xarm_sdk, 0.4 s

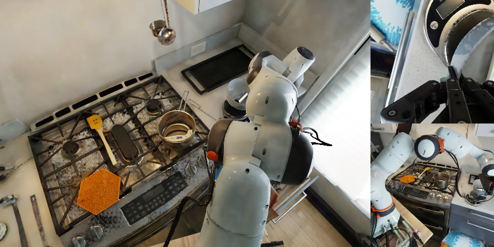R 619 -451 127, 16 13 -98, 76 61 21, 4. Camera 99 36 903, 53 -12 -84, -22 -97 0
arm.set_servo_cartesian([618.7, -451.0, 127.4, 168.1, 0.1, 128.7])
arm.set_gripper_position(39)

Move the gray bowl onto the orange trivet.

arm.set_servo_cartesian([600.3, -441.3, 210.9, 168.9, -0.2, 128.3])
arm.set_gripper_position(0)
